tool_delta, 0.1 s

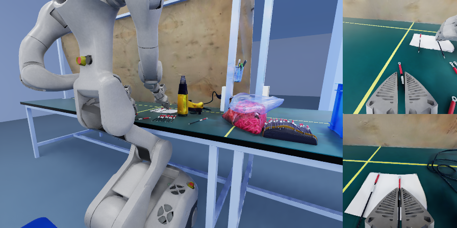R -30 221 1314, 32 65 69, 90 1 -43, 6. L -270 224 1152, 15 64 75, 98 0 -20, 19. Camera 253, 0 20 98, 100 0 0

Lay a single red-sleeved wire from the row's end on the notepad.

R506498505499501500494 L500500500500500500501
